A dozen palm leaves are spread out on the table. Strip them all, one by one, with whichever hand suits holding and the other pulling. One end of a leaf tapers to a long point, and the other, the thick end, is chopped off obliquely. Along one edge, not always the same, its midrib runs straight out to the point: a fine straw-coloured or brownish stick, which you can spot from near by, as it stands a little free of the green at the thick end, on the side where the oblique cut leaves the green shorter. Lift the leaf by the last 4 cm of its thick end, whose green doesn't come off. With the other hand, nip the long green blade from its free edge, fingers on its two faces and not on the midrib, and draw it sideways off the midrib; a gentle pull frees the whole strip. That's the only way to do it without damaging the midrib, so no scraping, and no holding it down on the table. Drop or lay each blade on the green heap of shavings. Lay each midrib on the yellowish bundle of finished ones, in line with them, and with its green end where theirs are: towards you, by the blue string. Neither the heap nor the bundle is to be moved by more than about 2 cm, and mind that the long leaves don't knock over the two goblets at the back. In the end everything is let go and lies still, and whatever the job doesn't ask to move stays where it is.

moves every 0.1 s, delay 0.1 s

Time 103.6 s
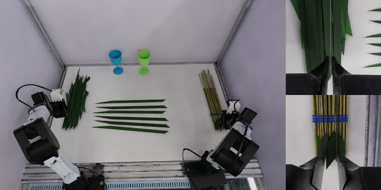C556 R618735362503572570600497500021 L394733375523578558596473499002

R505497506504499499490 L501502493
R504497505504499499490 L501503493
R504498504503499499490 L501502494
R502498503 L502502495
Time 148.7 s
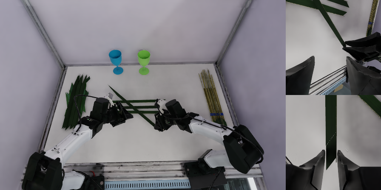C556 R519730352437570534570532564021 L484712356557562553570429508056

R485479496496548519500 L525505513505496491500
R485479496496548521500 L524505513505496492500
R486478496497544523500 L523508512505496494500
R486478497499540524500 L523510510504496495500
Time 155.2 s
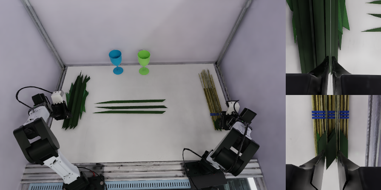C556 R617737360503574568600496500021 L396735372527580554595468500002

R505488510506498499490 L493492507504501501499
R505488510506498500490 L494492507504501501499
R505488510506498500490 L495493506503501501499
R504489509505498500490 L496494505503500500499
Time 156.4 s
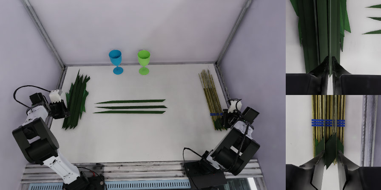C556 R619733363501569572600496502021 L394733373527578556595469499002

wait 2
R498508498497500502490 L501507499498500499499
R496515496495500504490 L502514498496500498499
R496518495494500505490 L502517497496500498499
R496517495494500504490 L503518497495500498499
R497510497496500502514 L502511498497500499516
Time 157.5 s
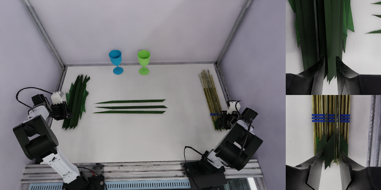C556 R618738362498573569600501502028 L394738373529580553594467500017

R499503498 L501502498
R499503498 L502502498
R498504493491501501500 L502502498499500500510
R496506488484502501500 L502502498499500500510
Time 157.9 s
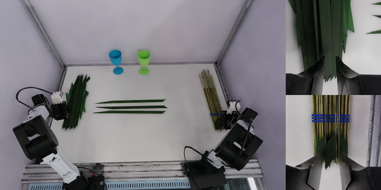C556 R618739362498573568600501502027 L394738373528580553594467500018

R495503490480501502500 L502501497498500499509
R494497494479500502500 L502499496
R486488497486495501509 L504492494497499499509
R479481498492490500509 L505484493496499499508
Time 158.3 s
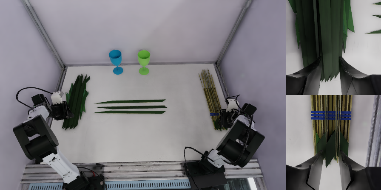C556 R618739362497580560600501503027 L394738373528580553594467500028

R463479500497481500507 L509471490495495501506
R452476505501474499500 L510458488496492504500
R441477512505466499500 L516446484497488508500
R433480515506462500500 L522441481497485511500
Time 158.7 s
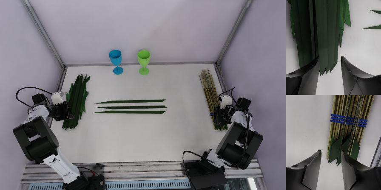C556 R608734364488583554598500522035 L396734370527582550594466504036

R429486515506461502500 L530447474495482512500
R427489516506460503500 L535460465492480511500
R426492516506461504500 L537473459489479510500
R425495516506460504500 L535478456488477511500
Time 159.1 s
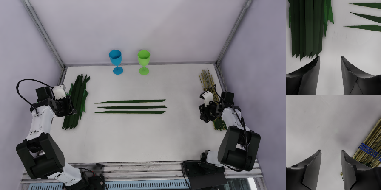C556 R587731370467580550581498558035 L406716367512584553597479512036

R423500516505460505500 L534479456488476512500
R422501517505460505500 L533479455489475513500
R419503520506461506500 L533480455489475513500
R417504520505461507500 L531479456490475513500
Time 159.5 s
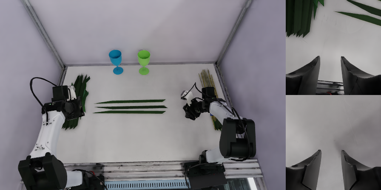C556 R564734374447578533551499586035 L421708358497588547596490525036

R420508519504464507500 L528478462492477513500
R423510518503468507500 L525473469495479513500
R438509514502476506500 L518474477498483511500
R449507510501482505500 L513479482499486509500
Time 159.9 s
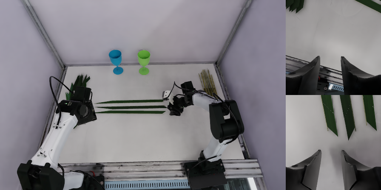C556 R540739381436576513518498598035 L436702348484591539593501536036

R466503505501489504500 L505487488499489507500
R476500502500493503500 L500492493499492507500
R486497500500496503500 L496495496500494506500
R490495500499497503500 L493494498501495505500
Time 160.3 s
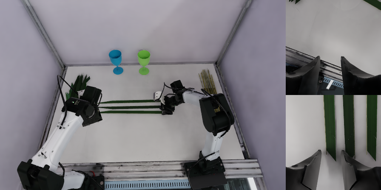C556 R531742382434575506506497600035 L441699345479591537592505540036

R493495500499498503500 L492495499501495505500
R493495499499498503500 L492494500502495504500
R494496497499498502500 L492494500502496504500
R494496497499498502500 L492494500502496504500
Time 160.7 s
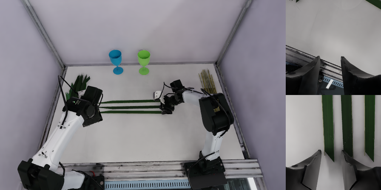C556 R530742383433574506506497600035 L441699345478591536591506541036

R495496498 L493495500502497504500
R495497497 L495496500501497503500
R498499497 L497498500
R500501496
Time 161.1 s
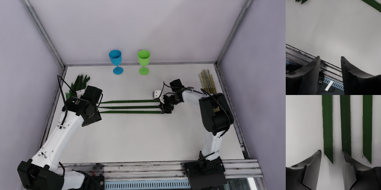C556 R529740384432573506505496600035 L439698345474589537589508544036

R501501497
R501501498
hold
hold
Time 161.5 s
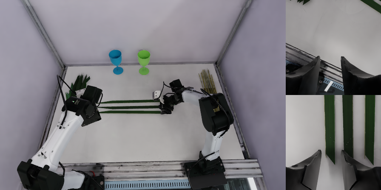C556 R528740383432573505504497600035 L439697345473589537589508545036

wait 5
R501505499499500500500
R501510498497500499500
R502513497496500499500
R502513497496500499500
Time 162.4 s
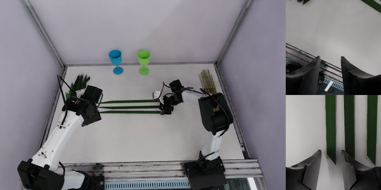C556 R528741382432573504504499600035 L439697345473589537589509545036

R502509497
R501507498498500499500
R501507498
R502509498498500499500
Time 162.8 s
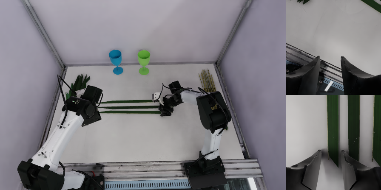C556 R529745381433574501504502600035 L439697345473589537589509545036

R502511496497500499500
R502514495496500498500
R503515494496500498500
R504516493495501497500
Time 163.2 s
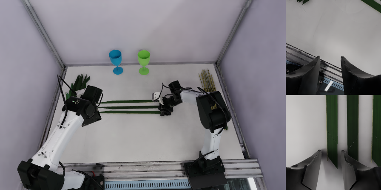C556 R528745382432574501504502600035 L439697345473589536589509545036

R505516492496501497495
R506516492496501497495
R506516492496501497493
R507516490495501497493
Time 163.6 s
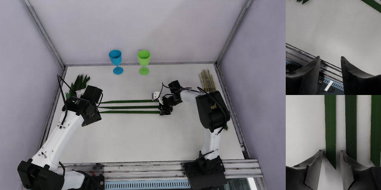C556 R528745383432573501503502600032 L439697345473589536589508545036

R507516490495501496493
R507516489495501496493
R507516489495501496493
R507516489494501496493
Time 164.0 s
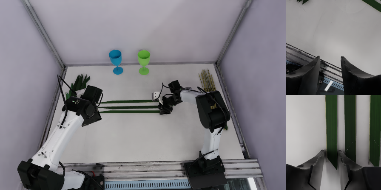C556 R527745383431573501503501600023 L439697345473589536589508545036

R508516489494501496493
R508515489495501496493
R508515489495501496495
R508515489494501496506
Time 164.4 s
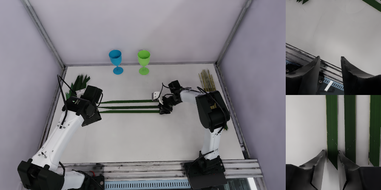C556 R527745383431573501503501600021 L439697345473589536589508545036

R505499493498501504500 L500500500500500500521
R503482497501500512500 L500500500500500500521
R497468500507507512500 L500500500500500500515
R490455502514514510500
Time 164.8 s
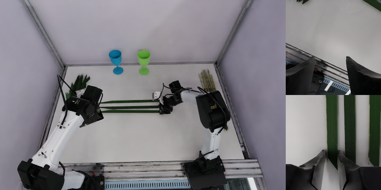C556 R528745383429570502503501600021 L439697345473589536589508545056

R483445495522525505500 L504502500500497500500
R475435499532533502500 L507503500501493500500
R471439494537534498500 L515505501500489501500
R475446493537536496500 L518505502500486502500
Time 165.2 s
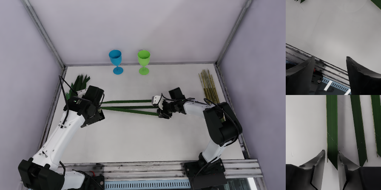C556 R523737373431569520517488598021 L441698345474589536589508546056

R482455494535536494500 L522503503500484503500
R487461493534536493500 L523500503501482503500
R488461493535535493500 L524498503501481503500
R489460491537533493500 L524498503501481504500
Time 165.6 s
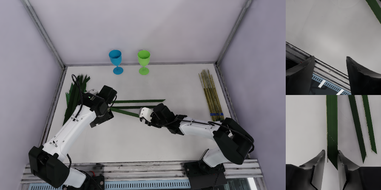C556 R513731361446568550529459587021 L451701346470590532584509554056

R489460488538531491500 L524499503500481504500
R487462486538529489500 L524499502500481504500
R485461485539526487500 L523500502500481505500
R487462482539522486500 L523501502500481505500
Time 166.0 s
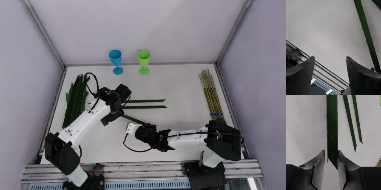C556 R506728352463559572529434569021 L461702349466590528577509563056

R490464481538519485500 L524505503500483504500
R490466480538515484500 L524508504501483504500
R490468482536512485500 L519513502500486504500
R491470482533508486500 L516518501500489504500
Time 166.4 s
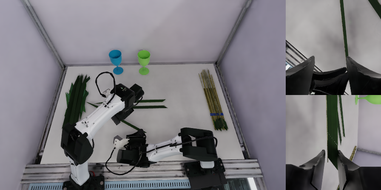C556 R496726341482539590515410542021 L473706352462590523566510574056

R494472487528506490500 L508520498499492503500
R495474490523504494500 L503518498500495502500
R497476495517502498500 L499519498501496502500
R496476498514502501500 L495524494500497502500
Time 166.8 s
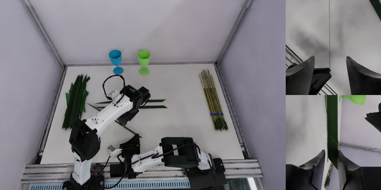C556 R492726336489525596502403525021 L478711353460589521562510578056

R497475500511501504500 L492524492498498503500
R496476501510501505500 L491520492498499503500
R498477502509501506500 L492511493499499503495
R498477502509501506500 L492506492499499503495
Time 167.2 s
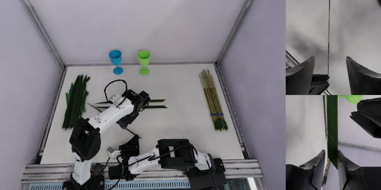C556 R491726335490521597498402521021 L478719352458589519561512579056

R497477502509501506500 L492502492499499503493
R496477502509500507500 L492500493499499503493
R496479502509500506500 L491499493499499503493
R498483502507500505500 L491498493499499503493
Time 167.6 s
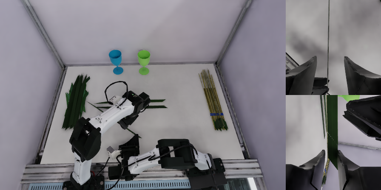C556 R491724335490519598499402519021 L478720351458589519561512578048

R499486501505500504500 L491498493499499503493
R499489501503500503500 L492497494499499502493
R500492500 L493495495
R500494500 L494494497
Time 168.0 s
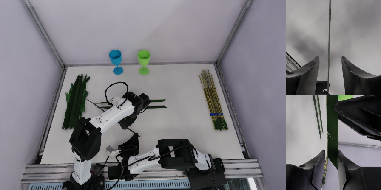C556 R491721335490513599502401513021 L477721350457589518560513579038

R500496500 L496494498
L497495499
R501502500 L498498500
R501503500
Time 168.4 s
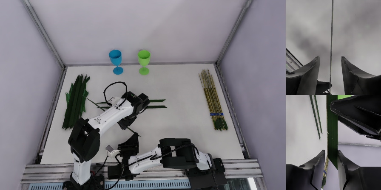C556 R490719335490512599504401512021 L476720349457588518560513579037

R501503500
R501503500
R501503500
R501503500
R501503500
R501503500
R501502500
R500502500
hold
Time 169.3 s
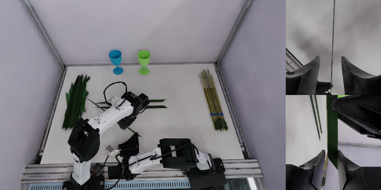C556 R491720336490512599503401512021 L476720349456588518560514579037

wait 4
R500502500499500500490 L502501501500500500481
L503501503500500500481
L502501503500500500468
L502501503500500500481
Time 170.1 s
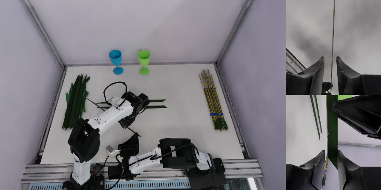C556 R491720336490512599503401512021 L476720349456588518560514579015

L502501503500500500490
L502501502
L502501502
L502501502
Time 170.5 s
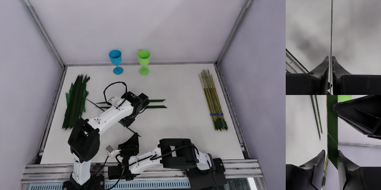C556 R491720335490512599503401513021 L476720350457588518560513579002

L499496500499500501499
L497491499498500502499
L498481503
L500472507500501500499
R512504504496503504490 L493475517505507499499
R524507509491505509490 L486483526509513498499
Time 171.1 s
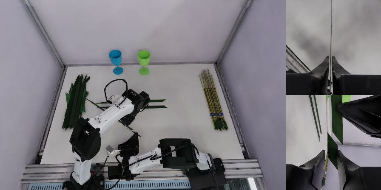C556 R491720335490512599504401512021 L476716351456588518560514578002

R544505517488509515490 L471491527511518499499
R558499524486512519490 L460491528513521498499
R568493530485515526490 L455489527514522497499
R572494531484515530490 L456487529515523496499
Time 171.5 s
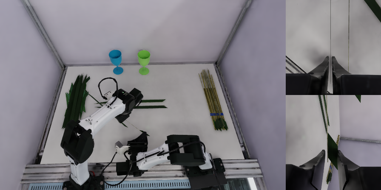C556 R505722339495523597512404523021 L467715356459587528570510571002

R575498529484514529490 L459490529515523496499
R575500527484512527490 L462494527514524496499
R573503524484509525490 L465496526513525495499
R573505522483507522490 L468495525512526493499
